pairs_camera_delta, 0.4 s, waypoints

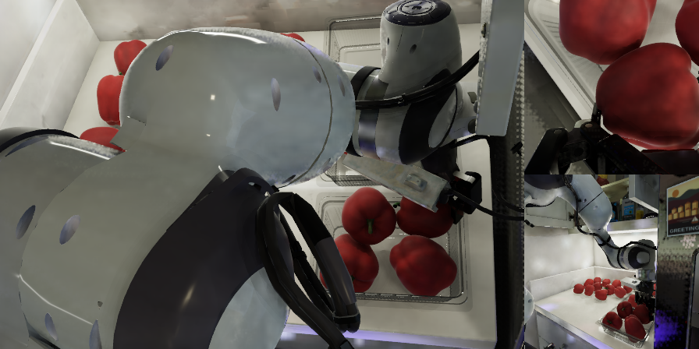R 251 47 872, 26 64 72, -70 -40 60, 78. Camera 848, -21 -56 -80

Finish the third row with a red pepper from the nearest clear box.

position x=-7 y=+5 z=-6 rotation rx=+0.7 ry=-1.1 rz=-0.6 grip=-40
